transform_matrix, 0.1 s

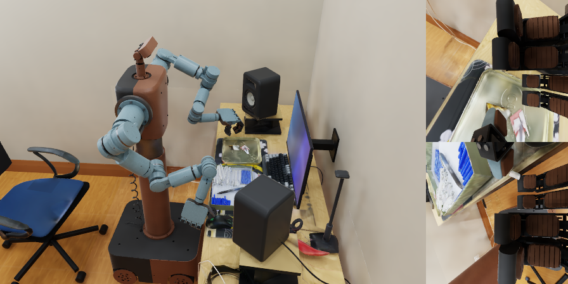R 325 -311 -4, 21 90 -39, 65 17 74, 22, tips -71 -78 103, -73 -108 109, -50 -119 108, -14 -82 62, 5 -92 53. L 415 269 89, -18 7 -98, 61 79 -6, 40, tips -73 77 106, -77 126 112, -53 137 111, -12 82 60, 8 92 54. Camera 495 -1561 1272, -9 82 -56, 99 10 0
right matrix: -0.727 0.653 0.212 0.325 0.412 0.168 0.896 -0.311 0.549 0.739 -0.391 -0.004; gripper: 0.022; thumb: -0.071 -0.078 0.103; index: -0.073 -0.108 0.109; middle: -0.050 -0.119 0.108; ring: -0.014 -0.082 0.062; little: 0.005 -0.092 0.053
left matrix: -0.769 0.614 -0.176 0.415 0.613 0.787 0.068 0.269 0.180 -0.056 -0.982 0.089; gripper: 0.040; thumb: -0.073 0.077 0.106; index: -0.077 0.126 0.112; middle: -0.053 0.137 0.111; ring: -0.012 0.082 0.060; little: 0.008 0.092 0.054

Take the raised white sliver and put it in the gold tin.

right matrix: -0.758 0.612 0.226 0.324 0.407 0.173 0.897 -0.312 0.510 0.772 -0.380 -0.004; gripper: 0.024; index: -0.072 -0.108 0.109
left matrix: -0.767 0.615 -0.182 0.413 0.614 0.786 0.066 0.268 0.184 -0.061 -0.981 0.085; gripper: 0.042; thumb: -0.073 0.077 0.105; index: -0.076 0.125 0.112; middle: -0.053 0.136 0.111
